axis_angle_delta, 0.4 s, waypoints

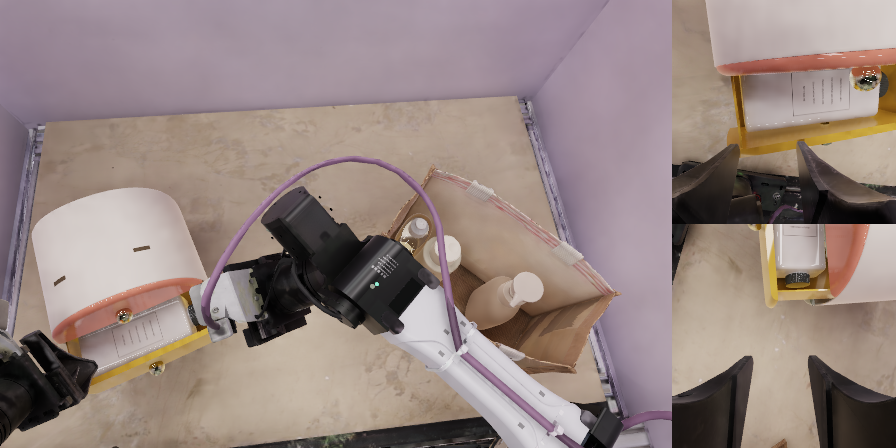R 244 81 260, -16 74 -65, 92 34 17, 46. L 163 329 217, 59 1 -81, 34 -91 24, 45. Camera 139 2 852, 35 -6 -93, -2 -100 5

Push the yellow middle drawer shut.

left position: -2.4 -5.0 -0.3; rotation: 0.80 -0.50 0.35 7.2; gripper: 4.6
